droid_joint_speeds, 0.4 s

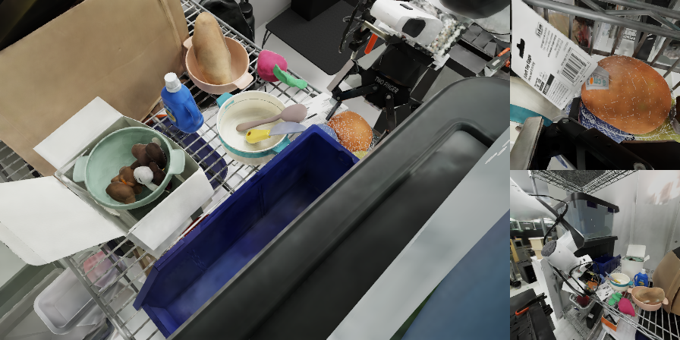R joints 52 52 -38 -117 151 160 -132, 610 64 37, 62 4 -78, -26 95 -16, 84. Camera 938 208 546, -28 -35 -89, -76 65 -1

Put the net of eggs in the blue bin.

[0.02, 0.01, -0.02, -0.01, -0.01, -0.01, 0.03, 0.01]
